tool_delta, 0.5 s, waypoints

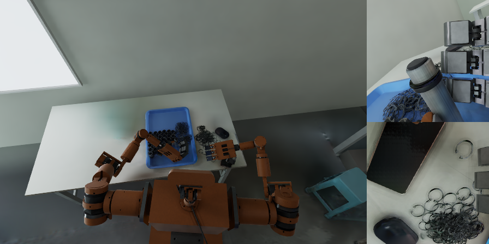R 289 1332 590, 41 87 28, 67 -8 -74, 86, tips -130 -42 140, -190 -138 124, -167 -169 125, -141 -194 112. L -49 1333 711, 23 10 97, 96 -20 -21, 26, tips -135 63 125, -126 99 122, -98 121 122, -74 144 110. Camera 1399, 0 83 56, 100 0 0

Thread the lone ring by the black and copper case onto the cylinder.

R507498501506501489499t500499500i500500500m501501500r501501500 L498500500500500500499t500499501i500500500
